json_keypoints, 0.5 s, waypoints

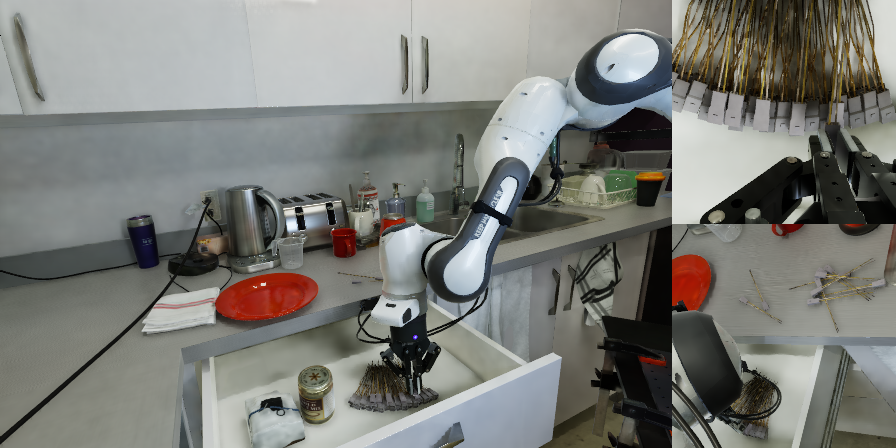R 552 144 -127, -10 9 -99, -78 -62 2, 11. Camera 368 707 383, 51 -83 -24, -86 -51 -7
{"arm": {"points": [563.9, 132.5, -8.5, 563.6, 153.1, -127.7, 539.6, 134.0, -127.0]}}

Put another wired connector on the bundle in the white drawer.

{"arm": {"points": [568.6, 132.7, -18.6, 567.6, 150.2, -137.7, 551.4, 138.1, -137.6]}}
